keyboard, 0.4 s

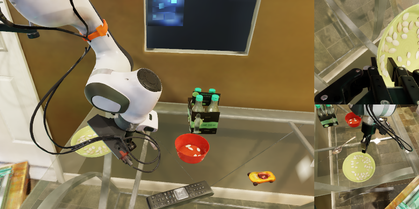R -148 503 554, -39 87 29, -69 -49 53, 22. Camera 543, 0 52 86, 100 -1 0

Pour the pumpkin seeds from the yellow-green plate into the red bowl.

> a5 f9 w5
